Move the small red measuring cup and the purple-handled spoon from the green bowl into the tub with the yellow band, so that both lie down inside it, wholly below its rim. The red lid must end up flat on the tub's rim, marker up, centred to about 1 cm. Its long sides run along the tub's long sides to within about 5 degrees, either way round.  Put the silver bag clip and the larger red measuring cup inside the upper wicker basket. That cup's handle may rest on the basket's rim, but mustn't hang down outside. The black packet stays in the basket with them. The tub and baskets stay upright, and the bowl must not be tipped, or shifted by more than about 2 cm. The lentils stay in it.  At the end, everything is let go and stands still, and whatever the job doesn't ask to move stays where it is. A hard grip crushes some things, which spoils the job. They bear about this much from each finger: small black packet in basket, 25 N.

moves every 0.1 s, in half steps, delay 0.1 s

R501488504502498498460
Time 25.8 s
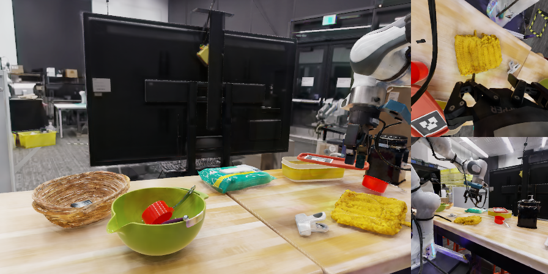C510 R605549430482596478430471434090e645459330

R502476511502496498460
R505448531507492495460
R510424552511488492460
R518426588514482488461
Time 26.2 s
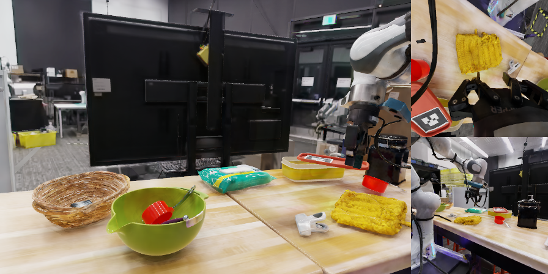C510 R605546432482596480431473433062e644458331

R526440616515478484471
R531466647515476480481
R536486670516476478491
R535498684515476480500
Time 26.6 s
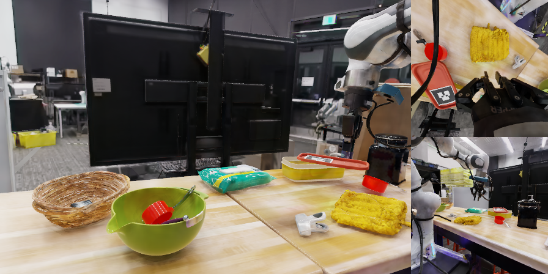C510 R607537446487598488436483425028e641457337

R536502690517478480500
R533502671515480482500
R529498650515482484500
R518494614512486490500
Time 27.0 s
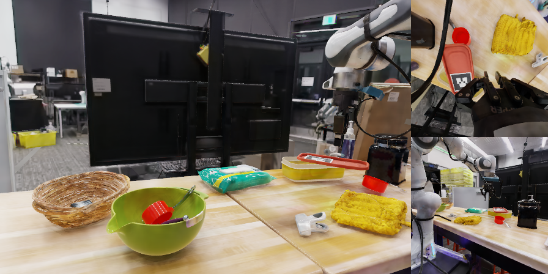C510 R612538469496600495443494418028e631454353

R510492587509490493500
R503490555506494499500
R500488536
R498488524
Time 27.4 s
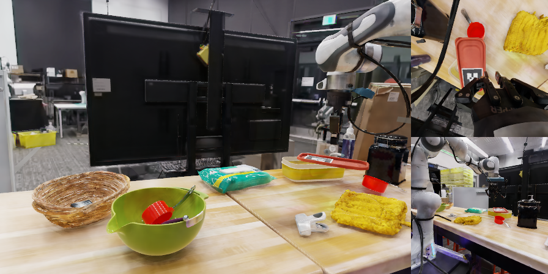C510 R614539479501600498446499416028e625455361

R497490520
R497492518
R497492516
R498494514
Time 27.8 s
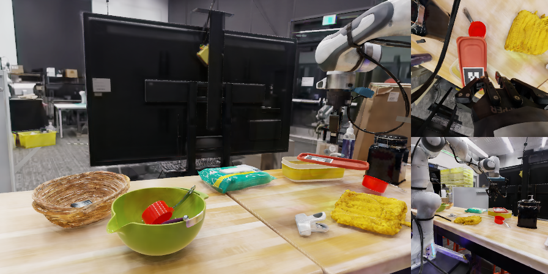C510 R614538481500600499447499415028e625455362

R498496512
R499500508
R499500504
hold
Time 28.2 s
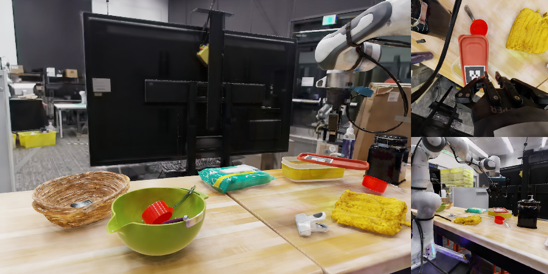C510 R614537482499600500447500415028e624455363

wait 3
R508500511
R516500525
R539500563
R560502597
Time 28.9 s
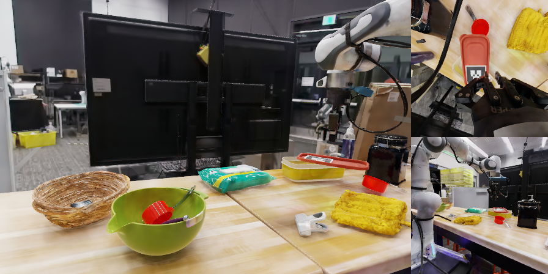C510 R615537484499600500447500415028e623456365

R571504615499500496500
R574508619495500493500
R558510592493498493500
R542510567491498494500
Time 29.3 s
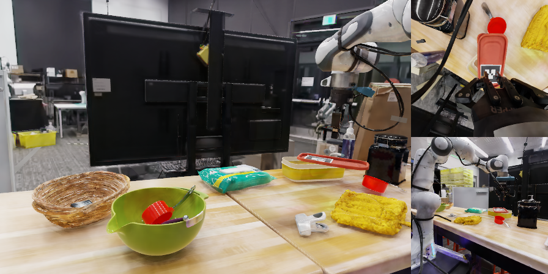C510 R624537499498600503447502415028e617459376

R522506538492498497500
R514500516492500497500
R508496501494500499500
R507494493494502501500
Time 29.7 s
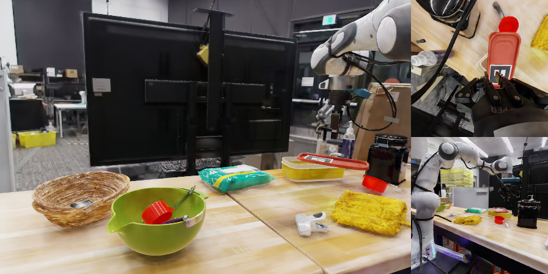C510 R627538507501600502448502414028e614464386

R508494489494502501500
R508496487494502501500
R508498491
R503500494
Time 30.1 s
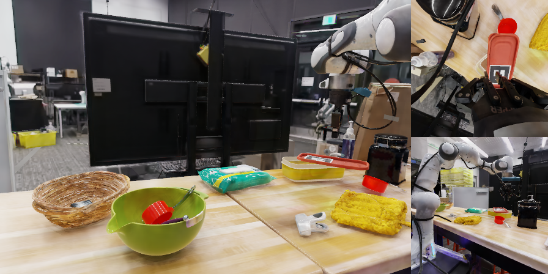C510 R628538506501600501448501415028e614464386

hold
R496502499
R496502501
hold
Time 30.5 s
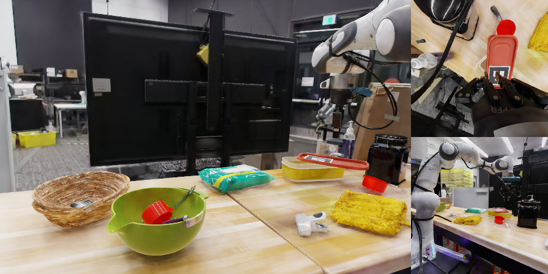C510 R628538505501600500448500415028e614464386

hold
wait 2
R500516500
R500532500
R500564498
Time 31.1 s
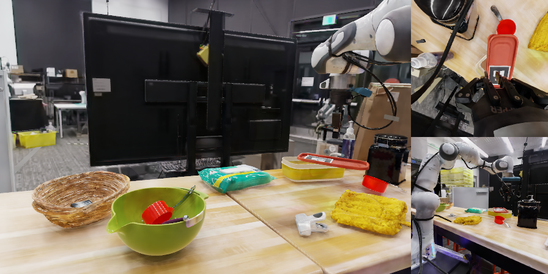C510 R628538505501600499448500415028e614465387

R500592500
R500600500
R500596500
R500574500
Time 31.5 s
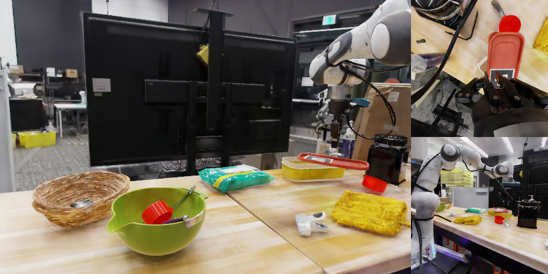C510 R628551505501600497447498415028e612466389

R498554500506500503500
R498536500506500503500
R498526500506498503500
R500518500506498503500
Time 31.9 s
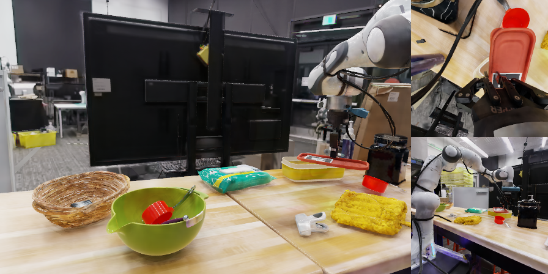C510 R628557505501600497447498415028e612467390

R500514500506498501500
R500510502506498501500
R498510502506498501500
R498510502506498501500
R498510502506498501500
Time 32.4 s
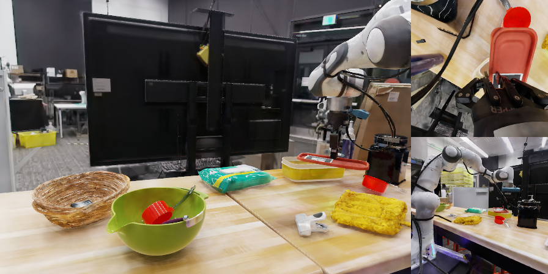C510 R628558505501600497447498415028e612467390

R498508498506500501472
R497502495504500501472
R497498493502500502475
R497500493502500502485
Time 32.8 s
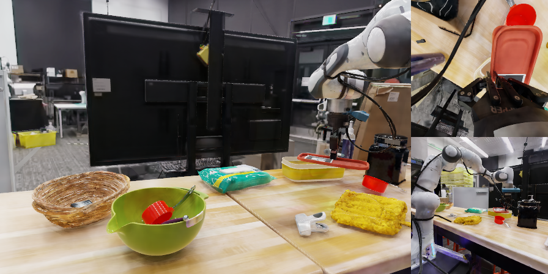C510 R629559506501600499447500415013e612467390

R497500493500500500489
R497500493500500500489
R497500495498500500489
R497500495
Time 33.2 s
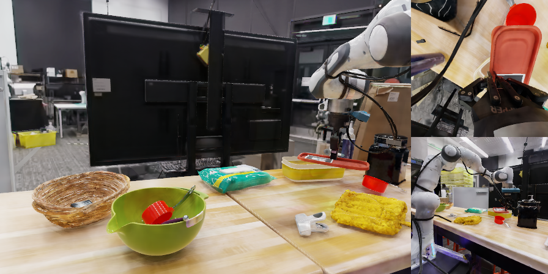C510 R628559506500600500447500415010e612466389

hold
hold
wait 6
R502488498
R502474498
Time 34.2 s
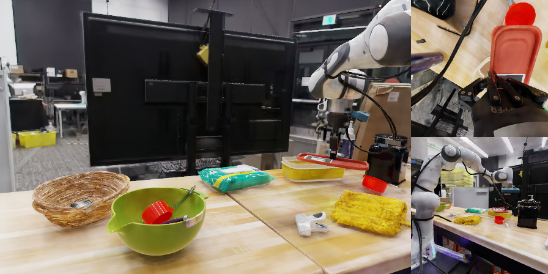C510 R628559505500600500448500415010e612466389

R506466503500506500490
R511456508500512498490
R525460518502532498490
R538466526502548498490
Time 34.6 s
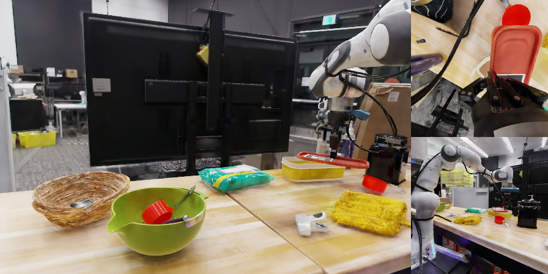C510 R628557504499600499445499417010e612466389

R553476537502570498490
R561484546500586498490
R562490554500588498490
R561494560500586498490
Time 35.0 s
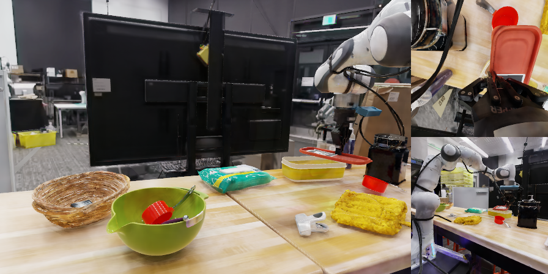C510 R634554506499600499420499440010e613466390

R550500557500570498490
R540502551500558498490
R528512541500538498490
R519520535500524498490
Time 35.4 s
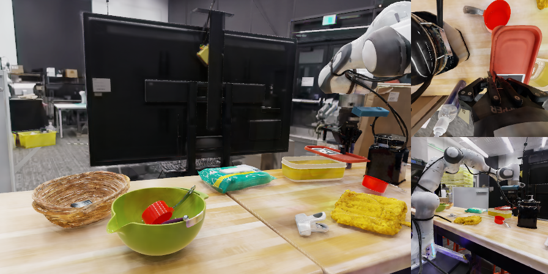C510 R641555510499600499404499470010e612470395

R514522529500514498490
R512522528502508498490
R512512528504506499490
R511504530504504499490
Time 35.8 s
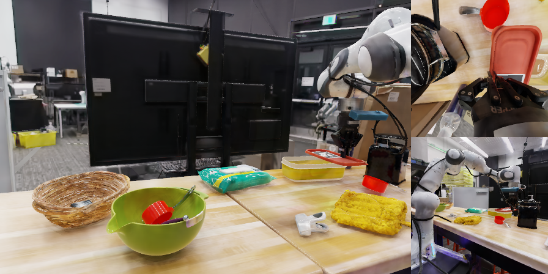C510 R641559511500600497403499477010e612472397

R511500530506504499490
R512500528504504499490
R512500528504504499514
R512500528504504499513
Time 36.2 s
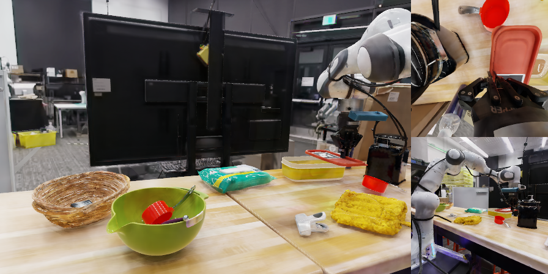C510 R641559511500600497403499477010e611472397

R512500526504502499513
R509500522504502499505
R504500515
R499500508
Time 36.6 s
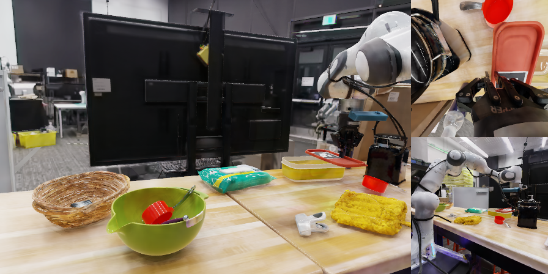C510 R643559514500600499402500479024e612473399

hold
hold
hold
R499498496
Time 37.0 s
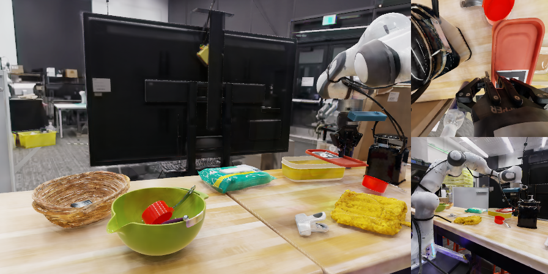C510 R643559515501600500402501479024e611474400

R499498496
R499498496
R499498496
R499498496
R499498496
R499498496
R499498496
R499498496
R499498496
R499500496
R499500496
R499502496
R501502496
R501502496
hold
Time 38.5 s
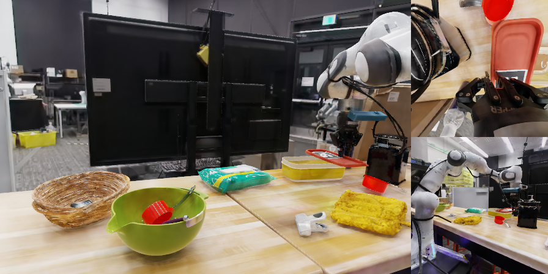C510 R643559515500600500402500479024e612474399

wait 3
R500486500
R500470500
R494432489496492499532
R487396480494484499532
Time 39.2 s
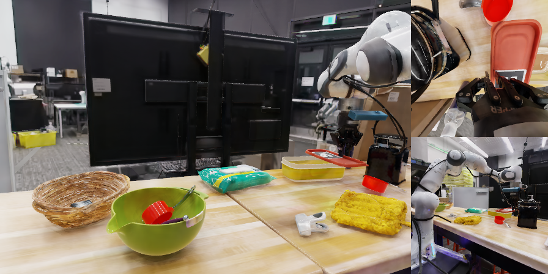C510 R643557514500600501402500479025e612473398

R473386455488476496529
R459390437487470494520
R436428405485464494511
R416460379483460493500
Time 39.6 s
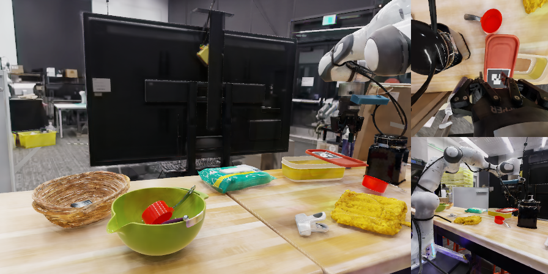C510 R638541508501600498405500468056e614467391

R402488353483456493500
R395502333483456493500
R393504323483456495500
R395502321485458496500
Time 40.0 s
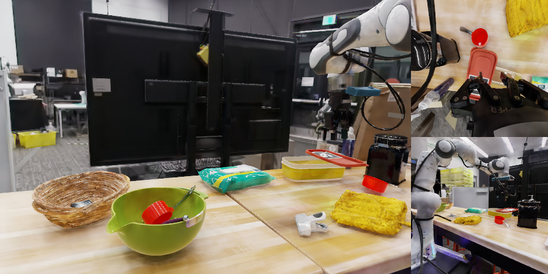C510 R624539492507599491413502451056e615460378

R399502322487458494500
R403500322487460494500
R407500323487460492500
R410500326487462490500
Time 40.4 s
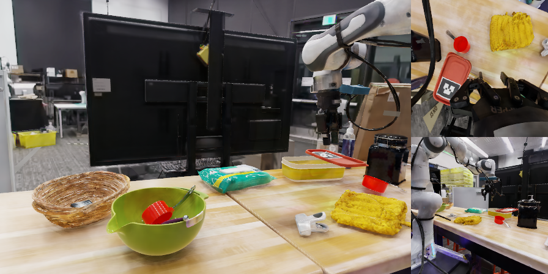C510 R606539468512598487426501433056e624455361

R414502330488462488500
R417502335488462486500
R418502339490462486500
R420502343490462484500
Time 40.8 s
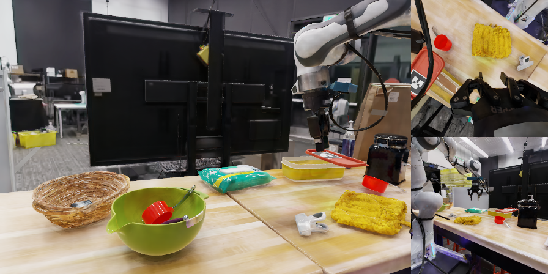C510 R587539441520597486444500417056e633454348

R419506345491462482500
R421508350491462482500
R427538363491462482500
R431564374491462482500
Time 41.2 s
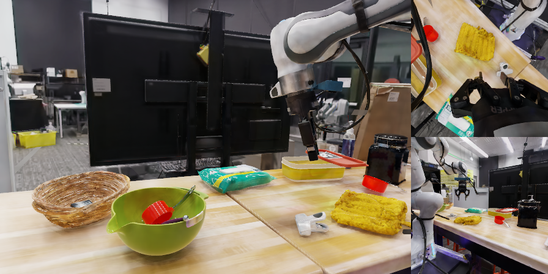C510 R574540421529595489461501408056e636455344

R446582396490468484500
R454592420490474488500
R465578450491484492500
R474560470491490494500
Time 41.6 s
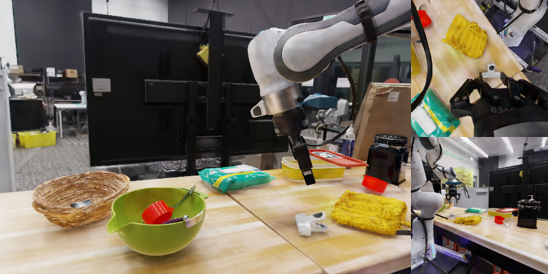C510 R565550404539592495480503402056e635455343

R482536485492498497500
R485518494492502499500
R486510498494504501500
R488506500494504501500
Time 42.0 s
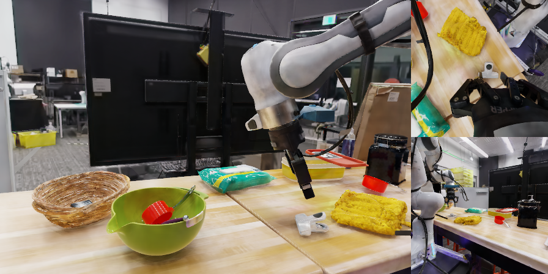C510 R564555402541591496484503401056e633454344

R488506498494504501500
R490506498494504501500
R490506500494504501500
R491504503
R493500503
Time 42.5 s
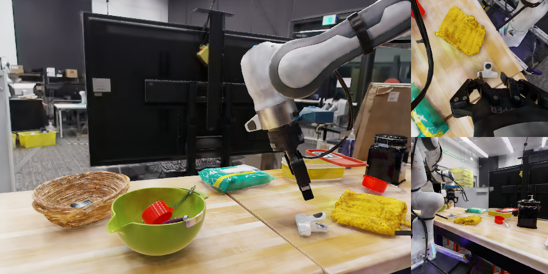C510 R563556401540591494483501401056e632454345

R493498503
R495496503
R498496502
R500496500
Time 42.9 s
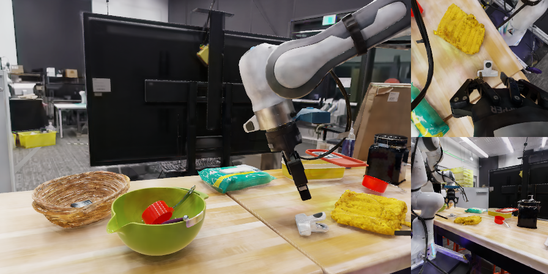C510 R562556402540591493482500402056e631454346

R502496498
R505498497
R505498497
R505498497
R505498497
R505498497
R505498497
R505498497
R504498499
hold
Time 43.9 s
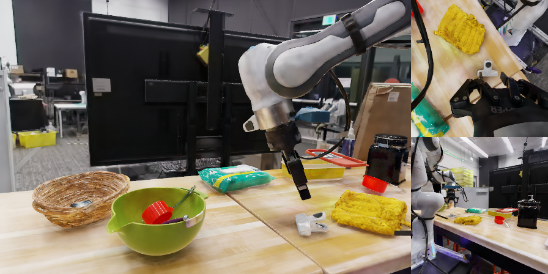C510 R562556402540591492482500402056e631454346

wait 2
R506514499
R512528498
R527558494500502500500
R537586494
R537596498
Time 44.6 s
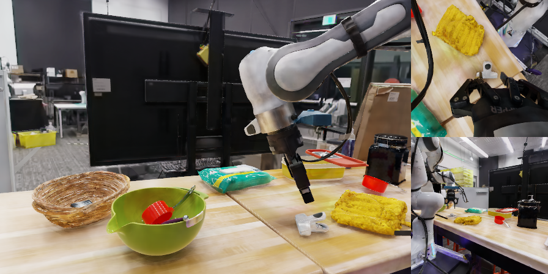C510 R564559401541591491482499402056e631454346

R536594500504504503500
R529574507506502503500
R523560510508502503500
R516546515508502503500
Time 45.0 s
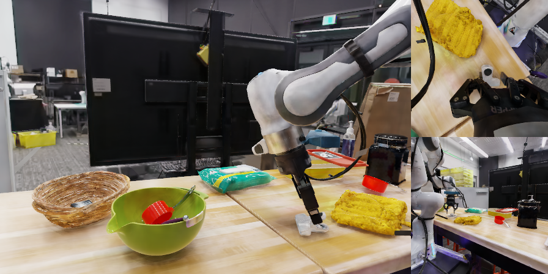C510 R569571398541591489481496402056e631454346

R514538516508500501500
R509528518508500501500
R507522519508500501500
R507520521508500501500
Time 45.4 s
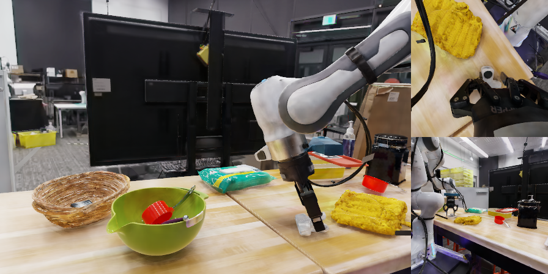C510 R570573397540591488480496402056e631454346

R505518521508500501500
R505518521508500501500
R505518521508500499500
R505514517508500499460
R504510511506500499460
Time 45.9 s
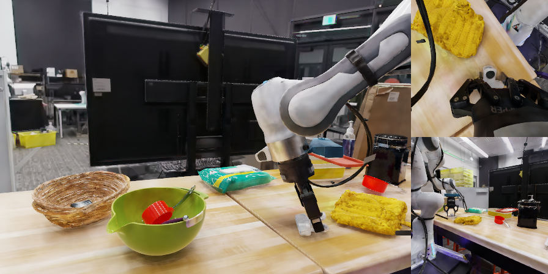C510 R571575399540591490481498402054e631454346

R501506504504500499460
R500500500502500500460
R498498500500500500467
R498498500500500500468
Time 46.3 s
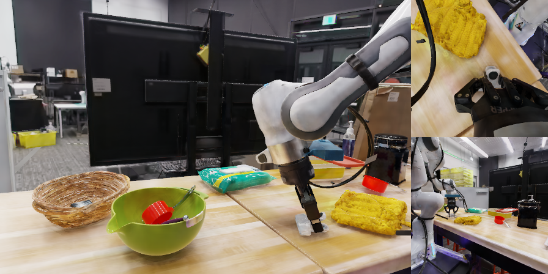C510 R571576400540591491481499402032e630454347

R498498500500500500468
hold
hold
hold
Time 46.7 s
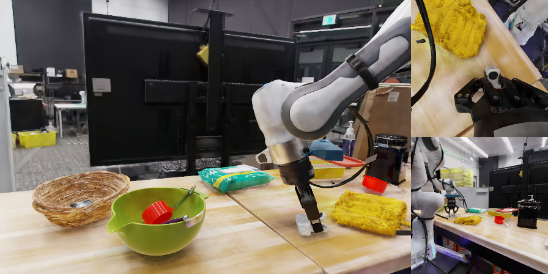C510 R571576400540591492481500402032e630454346

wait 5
R500484500
R500468500
R490426498500512500490
R485386496500522500490
R467346491498540500490
R452322484496554501490
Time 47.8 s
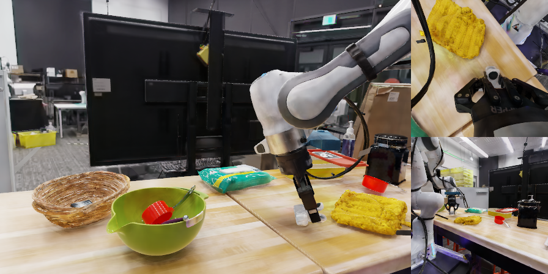C510 R569565402540591491473502404032e632454345

R420336481492564501490
R396360481490568500490
R361410482488568500490
R334452486484566497490
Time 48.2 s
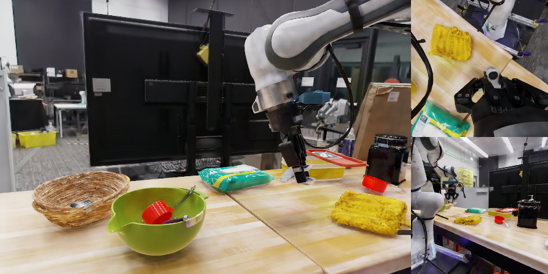C510 R558545400531593481446501416032e631454345

R316484487483564495490
R307498489481564495490
R303502493483564495490
R300500494486564498490
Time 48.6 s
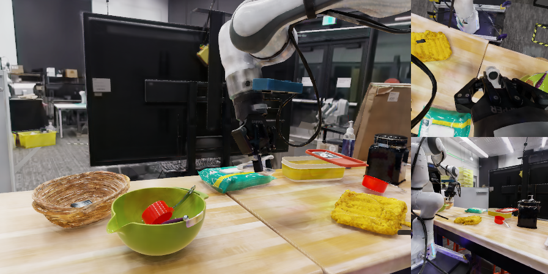C510 R533541398521592468422496438032e616454353

R296498496488564500490
R296496494489562502490
R294494494491562505490
R295494492491562505490
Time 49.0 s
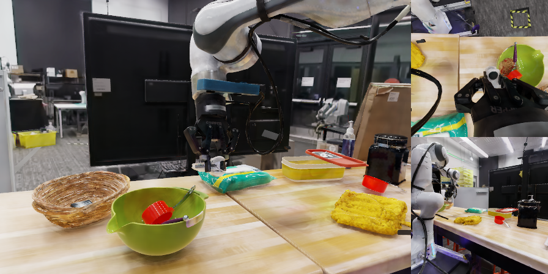C510 R505542398508591460406493467032e600458361

R293494489491562505490
R293496489491562505490
R293496489493562505490
R293498487493562505490
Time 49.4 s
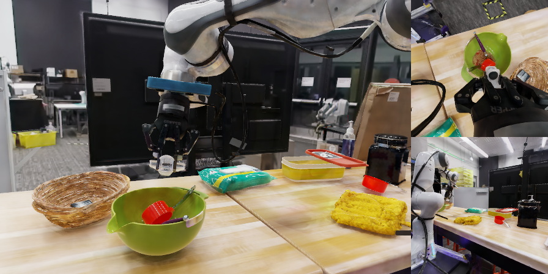C510 R477543398491590458401490499032e587464366

R293498487493562505490
R291496487493562505490
R304498487493558505490
R313498488495554507490
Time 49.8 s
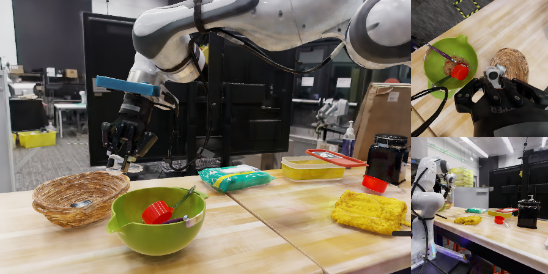C510 R449543397475590463406487531032e574473369

R350512488496542501490
R380526489494532497490
R422550494496520489490
R450568496496510485490
